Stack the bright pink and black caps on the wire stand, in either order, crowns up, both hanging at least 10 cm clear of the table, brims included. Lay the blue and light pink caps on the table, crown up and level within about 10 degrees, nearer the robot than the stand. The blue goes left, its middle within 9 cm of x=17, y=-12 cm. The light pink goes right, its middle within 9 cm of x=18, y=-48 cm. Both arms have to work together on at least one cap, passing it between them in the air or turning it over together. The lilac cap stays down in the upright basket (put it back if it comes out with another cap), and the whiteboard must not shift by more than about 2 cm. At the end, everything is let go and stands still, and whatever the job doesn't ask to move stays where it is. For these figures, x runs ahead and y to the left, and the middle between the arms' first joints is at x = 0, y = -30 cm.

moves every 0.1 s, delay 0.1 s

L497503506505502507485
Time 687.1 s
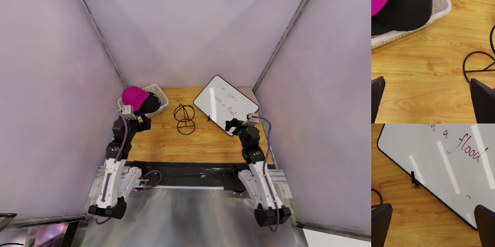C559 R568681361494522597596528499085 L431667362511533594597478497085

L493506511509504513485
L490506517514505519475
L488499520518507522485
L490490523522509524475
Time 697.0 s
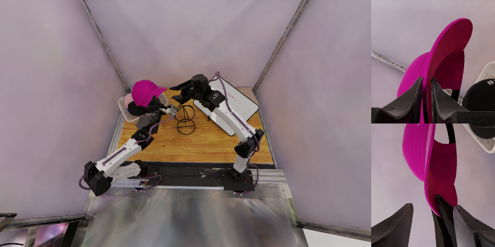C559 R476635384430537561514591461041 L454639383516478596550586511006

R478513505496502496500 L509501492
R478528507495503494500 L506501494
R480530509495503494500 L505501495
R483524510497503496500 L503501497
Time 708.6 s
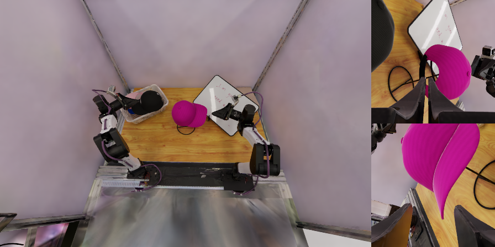C559 R538676375413503549530582548043 L420668399572507569538413470000

R495492491512505490500 L538462488509494492500
R495491492512505490500 L537464488509493492500
R496492492512506490500 L537466487509492491500
R496492492512506490500 L535468487508491491500
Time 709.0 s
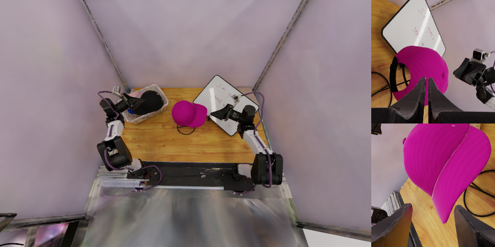C559 R536672373416504553540571558043 L433660394572498569531412464000

R495490491512506489500 L536474486508492490500
R495490491513506489500 L535478485508492491500
R495490491512506489500 L534483485508492491500
R495488490513506489500 L533489484509493492500
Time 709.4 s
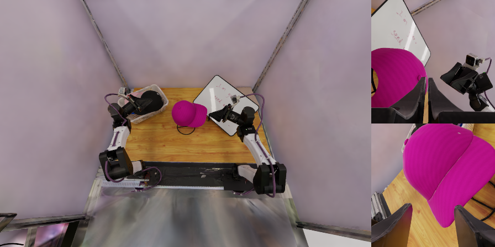C559 R533669370419504558549558565043 L447653387571488569525412460000

R494487489513507488500 L532493483510493493500
R493484488513507488500 L531497482510494493500
R492482487513507488500 L531498481509495495500
R493480488513508488500 L530497480510495496500
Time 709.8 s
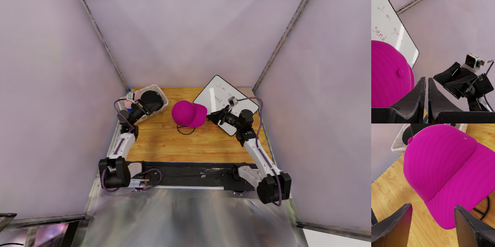C559 R530666366421505562557544569043 L460654380572481567519413455000

R493479488514509488500 L530497480510495497500
R494479488514509488500 L528499480508496500500
R496480490513509489500 L525500483506496501500
R499482493511509490500 L520501486504496503500
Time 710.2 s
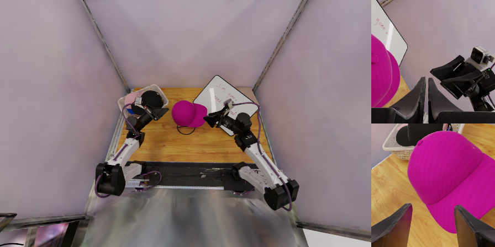C559 R525661361424505565564528572043 L472654371574476562515415449000

R501484495510508492500 L516505490502496503500
R503486497508507494500 L510509496500495503500
R502485496508506494500 L504510502499494503500
R501482495508506494500 L499510505499494502500
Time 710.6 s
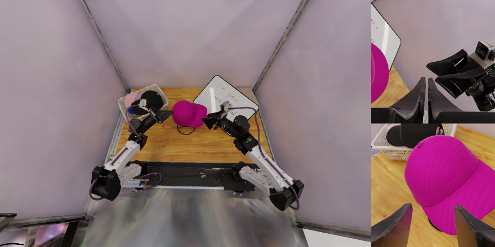C559 R523660359428505569569516570043 L478652366576475559514417446000

R499480493508505495500 L497507505500494502500
R501480493508505496500 L497505504500495501500
R503482495507505496500 L497505503500495501500
R503483495507504496500 L497504503501495501500
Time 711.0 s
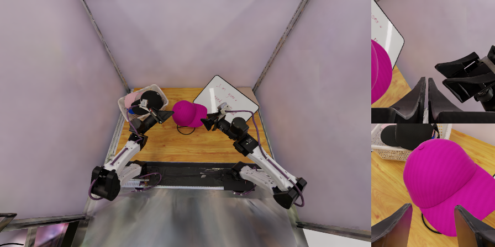C559 R521657357430505572572508569043 L478654366576476561516417447000

R501482495507504497500 L498504502501496500500
R501483495506503498500 L499502501
R503485497505502499500
R505485499504502500500
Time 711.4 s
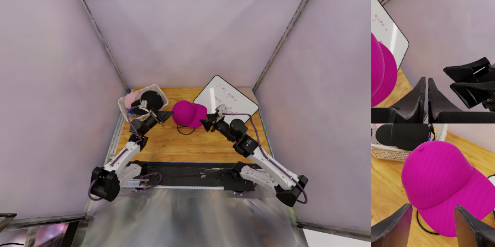C559 R520656355432505573573501568043 L478655367574477564519417448000

R505486499503502501500 L500498499
R504486498 L500498499
R503486498 L500498499
R502487497 L500498499
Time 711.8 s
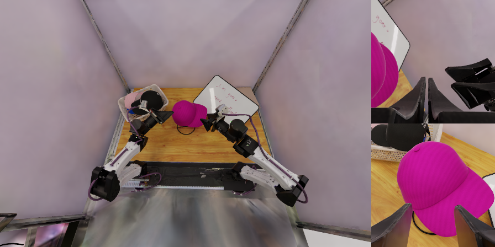C559 R521655356434504575575500566043 L477655367573477564519417448000

R501492498 L500498499
hold
R499503500
R499503500
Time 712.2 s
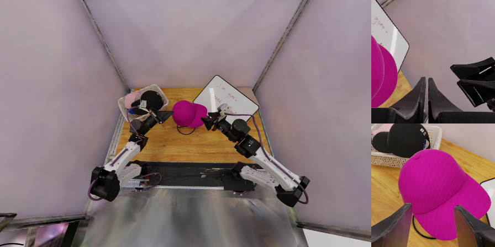C559 R521652355434502575575499566043 L477654367573476564519417447000

R499502500
R499502500
R499502500
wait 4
L488508505496497502520
L475515509493493503520
L463521513491490504517
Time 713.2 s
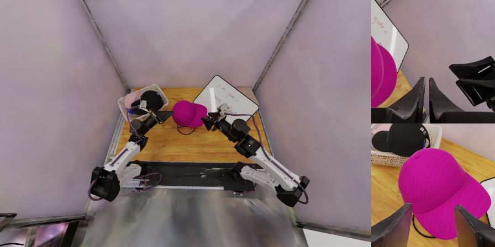C559 R521652355434502575575499566043 L476655367573476564519417447010

L471518509492492503500
L472520509491493504520
L472523509489493504520
L464527512488491505515
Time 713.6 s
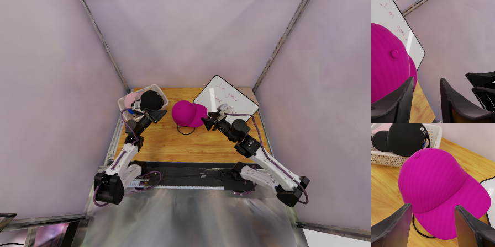C559 R521652355434502575575499566043 L466659372566482573527415454031

L472522509490492504500
L473522508490493504513
L472524508490493505513
L464526510489491506510
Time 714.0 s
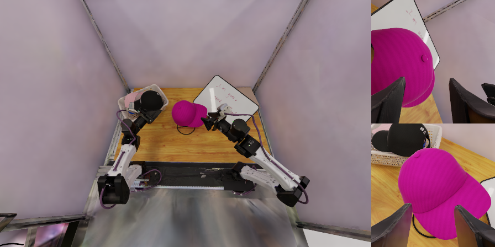C559 R521652355434502575575499566043 L456665375559491580533412465047

L471521508492492505500
L473521508491493505500
L471522509491493505500
L463524513490491506500
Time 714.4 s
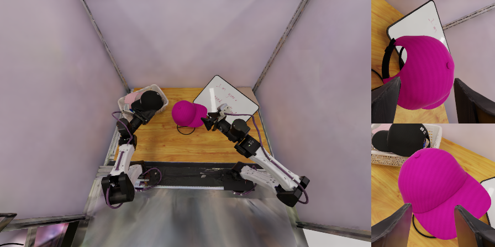C559 R521652355434502575575499566043 L446671378551499586539411476052

L470517510492493505500
L472514510493493506500
L471510510494493507500
L462511513494491507500
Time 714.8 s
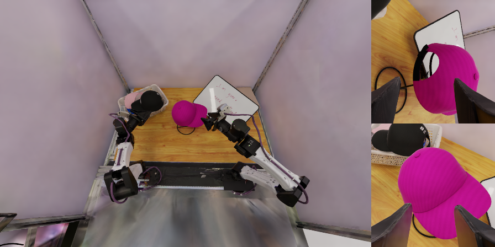C559 R521653355434502575575499566043 L436679382542510590543410490052

L470508511495493506500
L470510510494493506500
L469510511494493507500
L460512514493490508500
